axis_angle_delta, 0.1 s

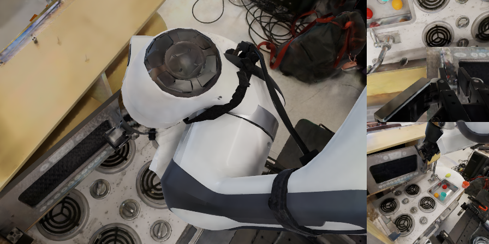R 590 29 358, 33 -5 -94, 15 99 0, 23. Camera 363 206 970, 23 -34 -91, -82 -57 0

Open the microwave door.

position: -2.2 0.6 0.0; rotation: 0.05 0.53 -0.84 5.4; gripper: 0.0
